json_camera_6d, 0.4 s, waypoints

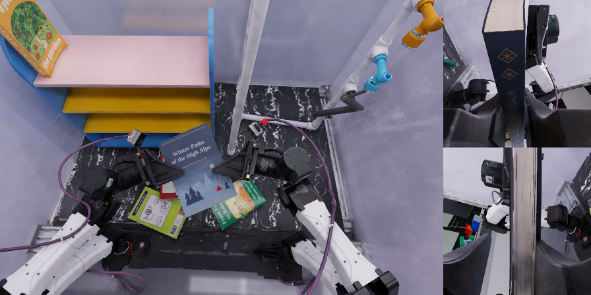R -9 55 595, -98 -22 3, 0 13 99, 44. L -112 62 607, 92 -38 6, 0 -16 -99, 17. Camera 903, 2 -44 -90
{"right": {"position": [-0.009, 0.055, 0.595], "rotation": [0.219, -0.967, 0.129, 0.002, 0.133, 0.991], "gripper": 0.044}, "left": {"position": [-0.112, 0.062, 0.607], "rotation": [-0.385, -0.910, 0.152, -0.003, -0.163, -0.987], "gripper": 0.017}}

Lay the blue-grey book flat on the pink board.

{"right": {"position": [0.029, 0.068, 0.599], "rotation": [0.205, -0.967, 0.148, 0.010, 0.153, 0.988], "gripper": 0.096}, "left": {"position": [-0.113, 0.059, 0.594], "rotation": [-0.393, -0.909, 0.136, -0.041, -0.131, -0.991], "gripper": 0.000}}
